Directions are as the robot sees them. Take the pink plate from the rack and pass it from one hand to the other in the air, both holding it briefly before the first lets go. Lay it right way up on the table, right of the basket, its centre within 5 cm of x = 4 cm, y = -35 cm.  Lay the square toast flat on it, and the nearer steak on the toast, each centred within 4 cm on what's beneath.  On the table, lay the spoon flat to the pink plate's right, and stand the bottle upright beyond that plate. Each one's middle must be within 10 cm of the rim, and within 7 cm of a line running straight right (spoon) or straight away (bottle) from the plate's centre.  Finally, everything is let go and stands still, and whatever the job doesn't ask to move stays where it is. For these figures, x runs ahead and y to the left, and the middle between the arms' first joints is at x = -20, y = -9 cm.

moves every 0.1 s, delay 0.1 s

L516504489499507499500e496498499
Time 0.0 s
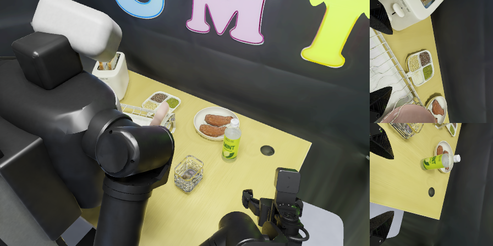C543 R559674363516558580598499482092e470657290 L415677491564558550563499422092e353666389

L553512456495523495500e487494498
L584520412489540490500e477489497
L584519381485546487500e472486497
L561511379484540486500e474485497
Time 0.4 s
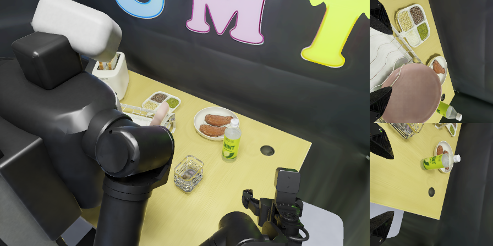C543 R559674363516558580598499482092e470657290 L444681459586551506517482403092e348663388

L532505413487526490500e482489498
L509504463493511497500e492496500
L501502492
hold
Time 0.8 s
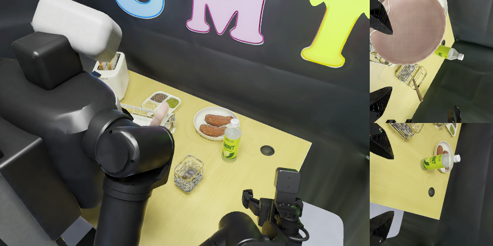C543 R559674363516558580598499482092e470657290 L452682437588542480493470405092e342660387

hold
hold
L503502499500498500493
L507503497500497500493
L512504493500496499480
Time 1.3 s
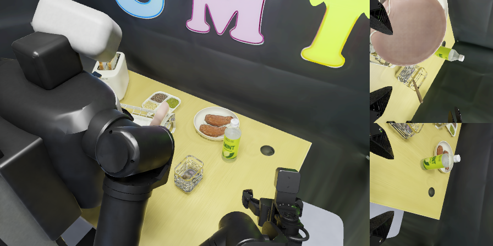C543 R559674363516558580598499482092e470657290 L453683437589543483495471405088e343660385

L516505492500494499483
L517505490499494499473
L516503490499495499480e499498492
L511502493499497499488e494496499
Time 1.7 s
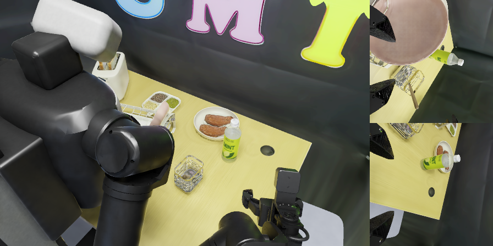C543 R559674363516558580598499482092e470657290 L459685435590542490503471404065e345661381

L508502494500499499477
L508503497500499500480
L508504497500500500486
L507503499500500500495e498501507
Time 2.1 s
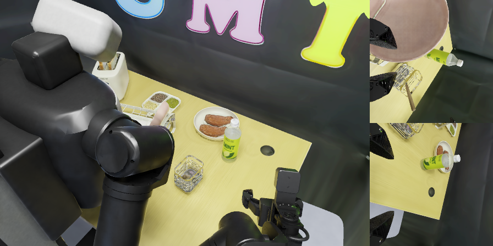C543 R559674363516558580598499482092e470657290 L463687433590542492505471405039e344660382

L506502499e496500508
L505502499500500500489
L505502499500500500489
L505502500500500500492
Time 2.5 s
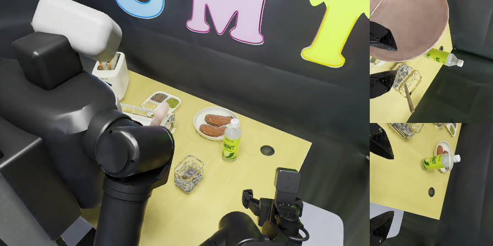C543 R559674363516558580598499482092e470657290 L465687433590542492505471405034e344661383

L504502500
L502502500e496499505
Le496498504
hold
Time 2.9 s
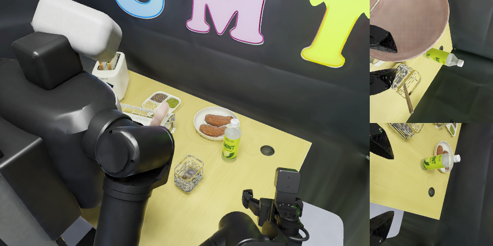C543 R559674363516558580598499482092e470657290 L466688433590542492505471405028e344661385

hold
hold
L500500500500500499472
L500500500500500499472
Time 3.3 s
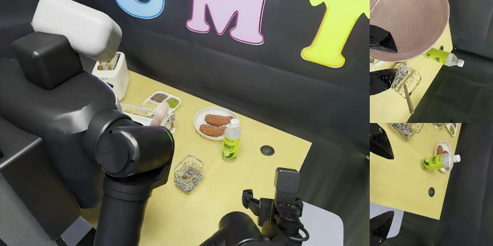C543 R559674363516558580598499482092e470657290 L466688433591541492505471404019e344661385

L500501500499500500481
hold
hold
hold
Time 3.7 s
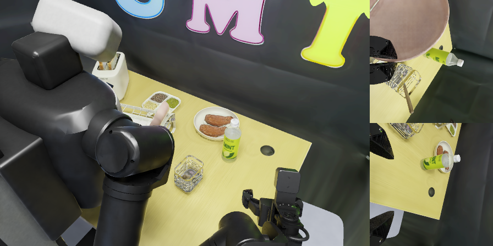C543 R559674363516558580598499482092e470657290 L466688433591541492505470405004e343661384

L495497502499500495497
L491494503497500491497
L487496504495499489497
L487495506495499487497
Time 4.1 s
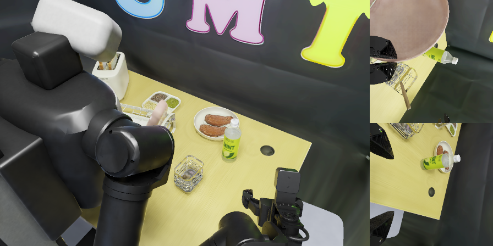C543 R559674363516558580598499482092e470657290 L464685433595530490500466406004e342659381

L486496506495499488497e490492494
L487496506496499488497e490493499
L488497504497500488497
L491496503496500488497
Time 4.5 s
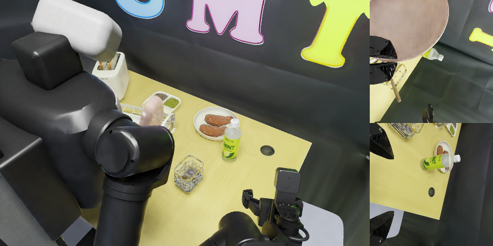C543 R559674363516558580598499482092e470657290 L459683435599511488493461408004e340657378

L494494503495499489497
L496492503496499490497e496499505
L499489502498500493497e491497510
L501490499
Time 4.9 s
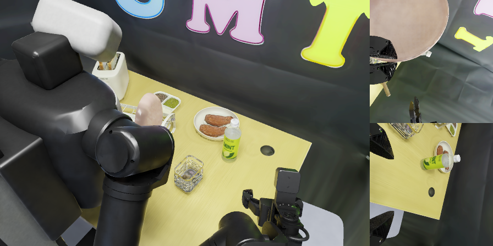C543 R559674363516558580598499482092e470657290 L457680436599497490489457410004e340657378

L505481498501500502497
L507473498503500506497
L506462497505501510497e481489514
L505455497506501512497e481491521
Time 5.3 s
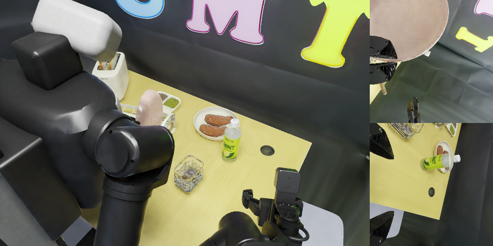C543 R559674363516558580598499482092e470657290 L458673436599504490493457410004e337655381

L504448496507502512497
L503446498507502512497
L502464501507501506497
L501483503506500501497
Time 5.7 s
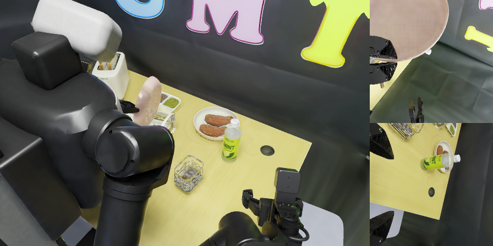C543 R559674363516558580598499482092e470657290 L460656434597521489498461408004e333655391

L500498501
L501497500
L501497500
L501497499
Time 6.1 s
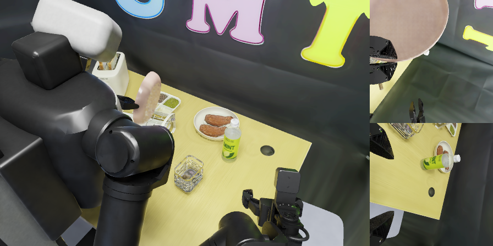C543 R559674363516558580598499482092e470657290 L460654435597523490499463407004e334655393

L500498499
hold
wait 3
L502498501501500499497e501501501
L507493505503501496497e504503505
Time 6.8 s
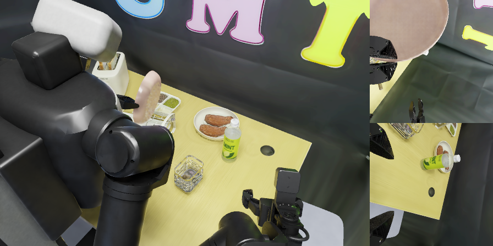C543 R559674363516558580598499482092e470657290 L460654435597522490499464407004e334656393

L514486510507502493497e509508511
L520479514510502491497e514511517
L525472514513504489497e519514522
L530467512517506487497e523515528
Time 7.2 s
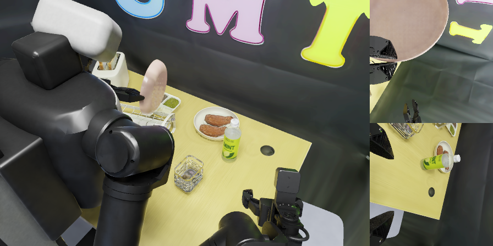C543 R559674363516558580598499482092e470657290 L466646439599513490493476403004e338659398

L533463507520508486497e527514532
L535463497524511486497e530512536
L537464488528513487497e533509539
L538470477531515489497e536506542
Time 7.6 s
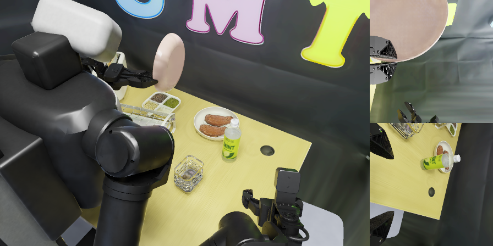C543 R559674363516558580598499482092e470657290 L479631441598498478479511403004e350664411

L537478467535517491497e537501544
L534491459538518493497e537496544
L531505455541520496497e537491544
L527522456544520500497e537486544
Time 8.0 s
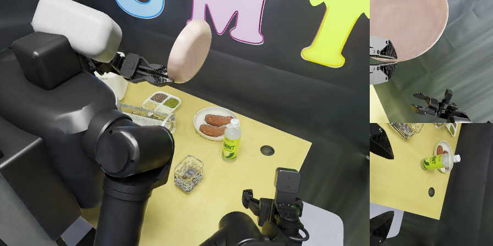C543 R559674363516558580598499482092e470657290 L494624424587508452460567437004e366663430

L522536463547520502497e536481543
L516549474548519505497e533477540
L512559490548517508497e530474538
L506562505547516510497e527471534
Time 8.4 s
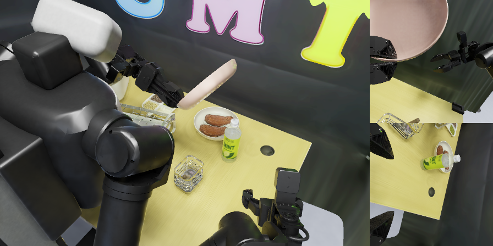C543 R559674363516558580598499482092e470657290 L500641413573544448448585498004e378656444

L502560521545514510497e524471530
L499553535543511510497e520472525
L496545544539508511497e517473521
L495534545533506510497e514476518
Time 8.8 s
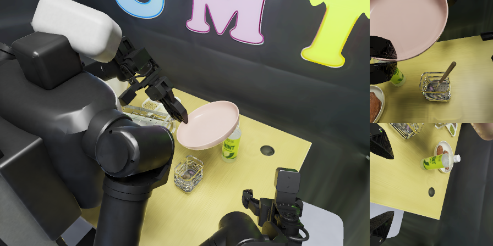C543 R559674363516558580598499482092e470657290 L500666426555582482442553563004e388644456

L495524542527505508497e510480513
L495515534520503506497e507485509
L497508522512501504497e504491506
L499504509505500502497e502496503
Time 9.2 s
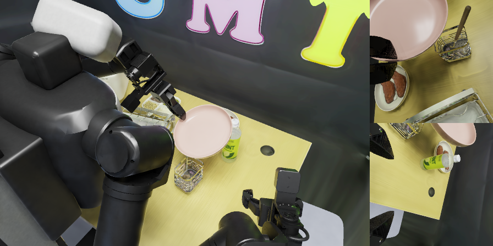C543 R559674363516558580598499482092e470657290 L498673439547588505443526578004e391638461

L501502504
L501501502
L501500502
hold
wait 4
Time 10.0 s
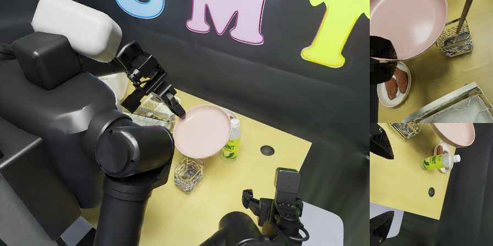C543 R559674363516558580598499482092e471656290 L498674440546588506442525578004e392637461

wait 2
R502498500499499498500e502499498
R506494501496496493500e508496494
R511487502492491486500e516491487
R514481506488487480500e524486482
R515476511485483475500e532481478
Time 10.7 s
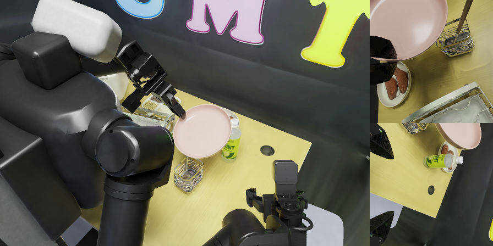C543 R564669364519563575597479494092e477652285 L498674440546588506442525578004e392637461

R510472519483477472500e538475477
R504471526481472469500e544470478
R497473533480469468500e547466481
R486478539480465468500e549462486
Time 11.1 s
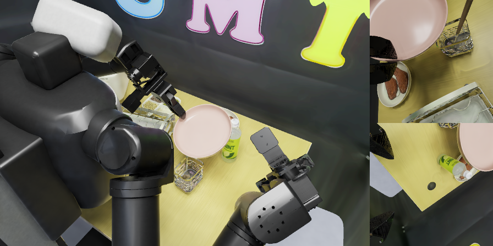C543 R566657374523573565573443539092e493641278 L498674440546588506442525578004e392637461

R475485542481461469500e549460491
R465494540481460471500e548459497
R457502536481459473500e547459504
R451510530482459475500e544461509
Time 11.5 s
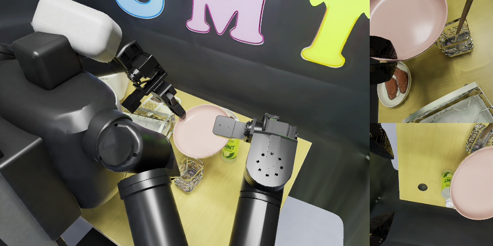C543 R553653391521580556508441580092e513625276 L498674440546588506442525578004e392637461

R452516521484461479500e539464513
R453519513485463483500e534468516
R459520506487468486500e529474518
R466518501489474489500e523479516
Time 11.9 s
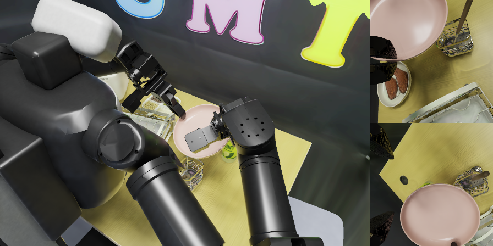C543 R537658397517585550456461581092e527613281 L498674440546588506442525578004e392637461

R475514498492481492500e516485513
R485509498495488495500e509491508
R493504499498495499500e504497503
R498502500
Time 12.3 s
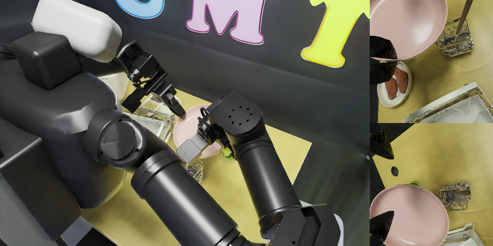C543 R528663397514588545434475571092e533608286 L498674440546588506442525578004e392637461

hold
hold
hold
R500506502499501499500e504496504
R503518508497502497500e515488515
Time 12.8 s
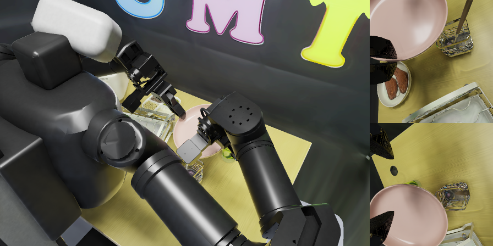C543 R528663397514588545434475571092e534607287 L498674440546588506442525578004e392637461

R502528511495502496500e522483525
R499525507495501497500e518487523
R497514502e508494511
R498504500
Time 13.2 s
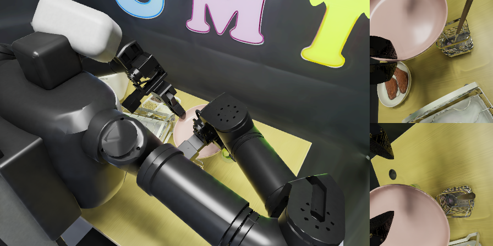C543 R529672401520590540435482574092e540602294 L498674440546588506442525578004e392637461

hold
hold
hold
R501500500500500500460
R501500500500500500460
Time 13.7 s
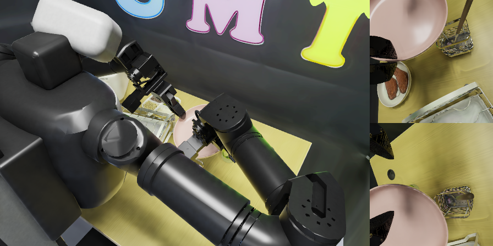C543 R529672401520590539435482574090e540602294 L498674440546588506442525578004e392637461

R500500500500500500460
R500500500500500500460
R500500500500500500460
R500500500500500500460
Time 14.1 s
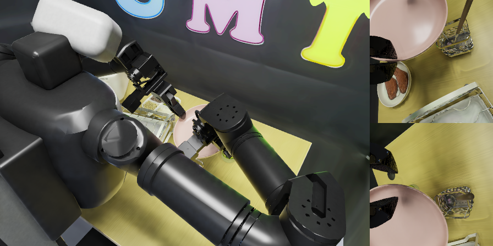C543 R529672401520590539435482574038e540602294 L498674440546588506442525578004e392637461

R500500500500500500469
R500500500500500500484
hold
hold
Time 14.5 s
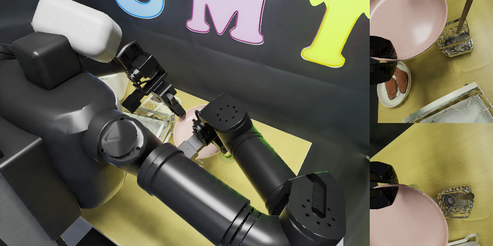C543 R529672401520590539435482574003e540602294 L498674440546588506442525578004e392637461

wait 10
L500499500500500500519
L500499500500500500519
L497495500500500500518
L495491499499500500509
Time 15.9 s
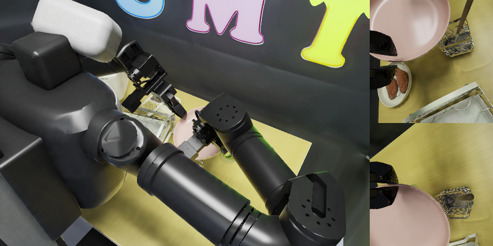C543 R529672401520590539435482574003e540602294 L498673440546588506442525578018e392637461

L492484499500500499509
L490480499500500499507
L491483499500501500508e493485510
L493487501501500500505e494484510
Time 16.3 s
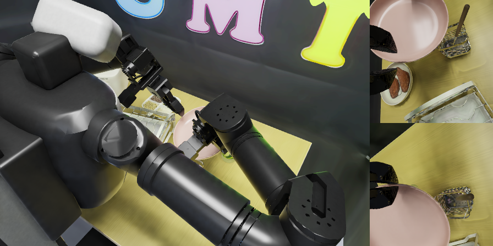C543 R529672401520590539435482574003e540602294 L494667439547588505442526578029e390635463

L496494501
L498499499
L498501499
L498501499
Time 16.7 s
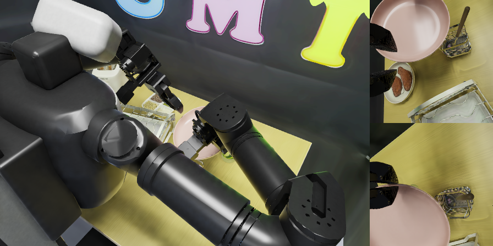C543 R529672401520590539435482574003e539602293 L493665440547588506442525578032e389632465

L499501499
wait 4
R503502495500501502497e496503494
R510506481499504506497e485507479
R520511460497507510497e471507464
R529510441495510511497e460501455
R532505429494512509497e454491455
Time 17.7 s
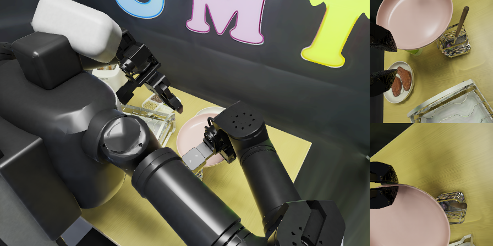C543 R533675390512592536441477578003e532604284 L493665440547588506442525578032e389632465

R527499432495511507497e457485463
R517497452496508504497e470486477
R508498479498504501497e487492491
R500500495
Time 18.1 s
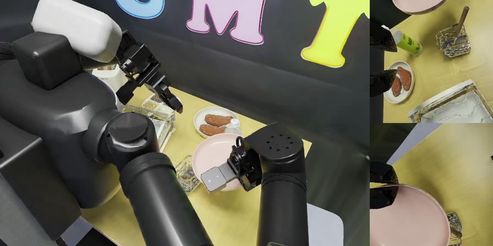C543 R542675368508595529454477586003e518600272 L493665440547588506442525578032e389632465

R499500498
R499500499
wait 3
R501507498500499501497e501501501
R506525494500498504497e506504504
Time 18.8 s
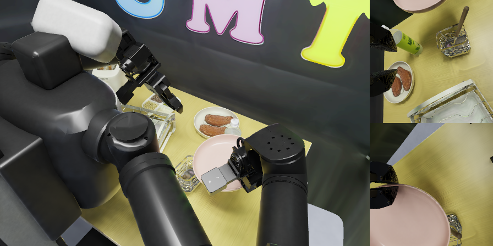C543 R542675367507595530453477585003e518600272 L493665440547588506442525578032e389632465

R511547486498498507497e512507509
R509563474495497509497e516508512
R503567463492496510497e516508513
R498559458491496510497e514507512
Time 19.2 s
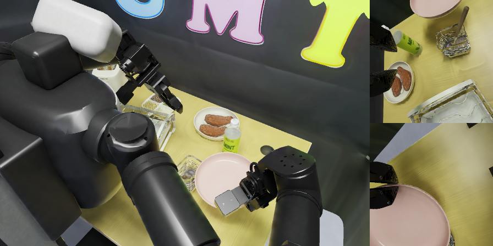C543 R545695360497597526452476584003e522602274 L493665440547588506442525578032e389632465

R498538469494498507497e509505508
R499516486497500503497e503502503
R500503498
hold
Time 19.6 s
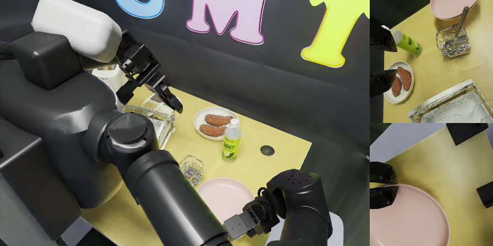C543 R544708349488597519451478585003e525604277 L493665440547588506442525578032e389632465

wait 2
R496510503e502502502
R485532506501501501497e506504506
R474546507e509505509
R473538502501499501497e507504507
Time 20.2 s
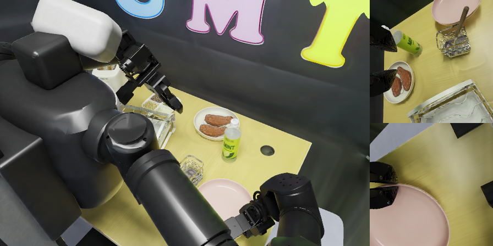C543 R542716352489597520453477585003e526604279 L493665440547588506442525578032e389632465

R484517500e503502503
R494504499
hold
hold
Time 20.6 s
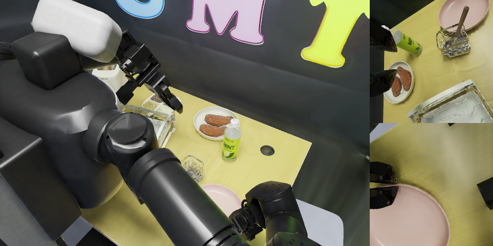C543 R536723352488597521452476584003e528605280 L493665440547588506442525578032e389632465

hold
R500500499500500500521
R500499499499500500521
R500496499500500500518
R501494499500500500508
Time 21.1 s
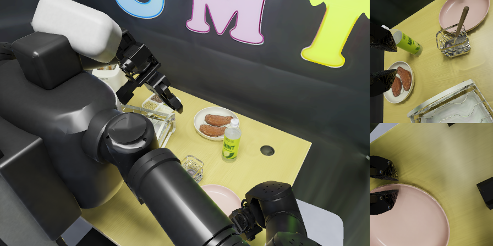C543 R536722352488597521452476584022e527605280 L493665440547588506442525578032e389632465

R502490497500500500505
R502486497
R502491498
R503491498500500500511
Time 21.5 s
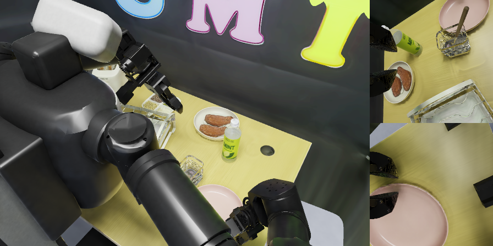C543 R537719351488597521452476584026e526605278 L493665440547588506442525578032e389632465

R502488497500500500511
R504486497500501499508
R502488497
R502488498500500500510
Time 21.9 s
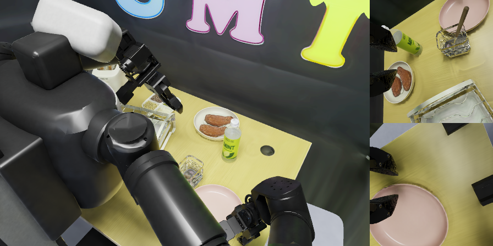C543 R537714350488597521452476584036e523604276 L493665440547588506442525578032e389632465

R502487497500500500509
R503489497500500500507
R501495498
R501499499
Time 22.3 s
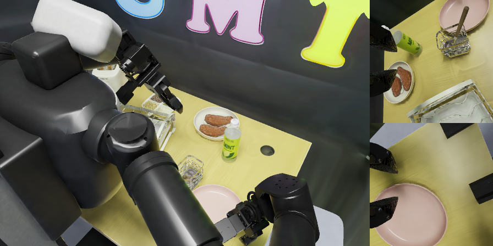C543 R538710350487597521452476584045e522604275 L493665440547588506442525578032e389632465

hold
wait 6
L498503515500497500500e494499501
L491510555501489501500e481497503
L474518610504478503500e465494504
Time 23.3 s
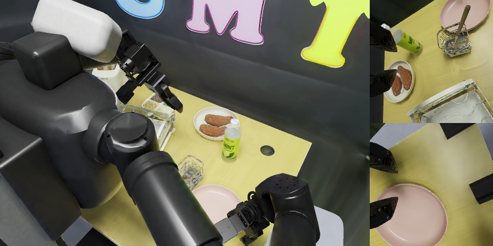C543 R538710349488597521452476584045e522604275 L493666444546588508440525576032e387631465

L446523652506470505500e451490504
L457514600504480503500e467493502
L433513607504478505500e463490499
L392515635506471507500e451484497
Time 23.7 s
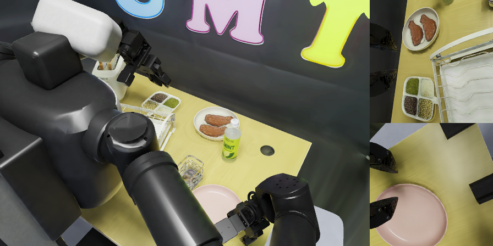C543 R538710349488597521452476584045e522604275 L476673490537589526418517555032e372628466

L411509604505476506500e462487497
L404502581504480506500e466486495
L379500584504478507500e462482493
L403496564504481506500e471486494
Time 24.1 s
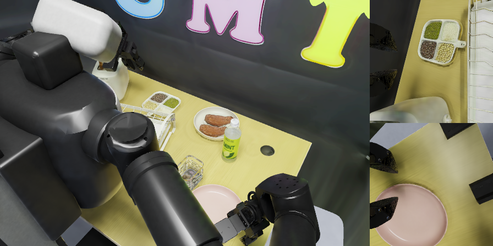C543 R538710349488597521452476584045e522604275 L437676532517589542404506527032e358623465

L430494537502487503500e480489495
L445497525501491503500e485492495
L459496518501493503500e489494497
L492499503
